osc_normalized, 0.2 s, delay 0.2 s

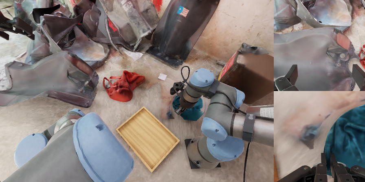R 209 -277 51, -1 0 -100, 60 -80 0, 9. L 366 405 425, 46 0 -89, -2 -100 0, 87. Camera -109 0 755, 55 -5 -83, -5 -100 2

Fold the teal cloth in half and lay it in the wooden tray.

[0.001, 0.007, 0.083, 0.000, 0.000, 0.000, 1.00, 0.000, 0.000, 0.000, 0.000, 0.000, 0.000, -0.99]
